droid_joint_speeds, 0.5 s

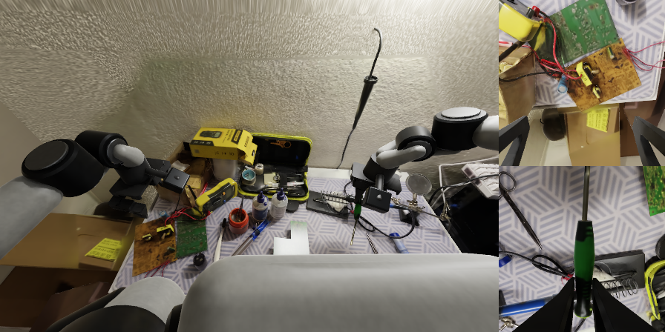R joints -57 82 -68 -120 -22 -33 -67, 345 -232 163, -13 5 -99, 46 89 -1, 15. L joints 59 83 93 -147 12 17 -100, 331 299 199, 1 1 -100, -98 19 -1, 90. Torso joints 667. Base. Camera 63 64 592, 69 0 -72, -1 -100 0

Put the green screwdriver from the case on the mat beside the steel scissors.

[0.12, 0.12, -0.09, -0.06, -0.47, -0.35, 0.29, 1.00, 0.00, 0.00, 0.00, 0.00, 0.00, 0.00, 0.00, 0.01, 0.000, 0.000, 0.000, 0.000]
